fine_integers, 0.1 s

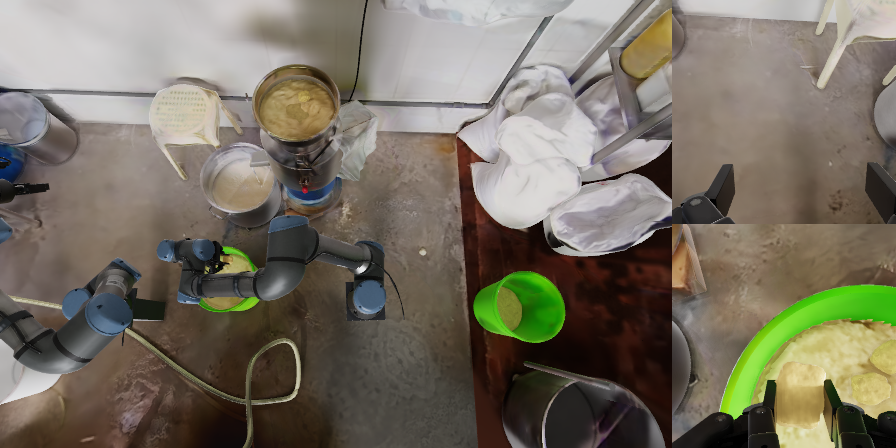R 189 65 301, 5 -42 -91, -100 -7 -2, 32. L 374 595 696, 47 2 -88, 3 -100 0, 87. Camera -100 -391 1772, 28 -1 -96, -3 -100 1
18853,6461,30097,20647,-19261,4721,3185,37389,59544,69637,-30362,-370,-7667,8750

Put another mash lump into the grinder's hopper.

21755,4122,35343,21190,-19762,4462,3124,37389,59545,69638,-30362,-371,-7667,8760
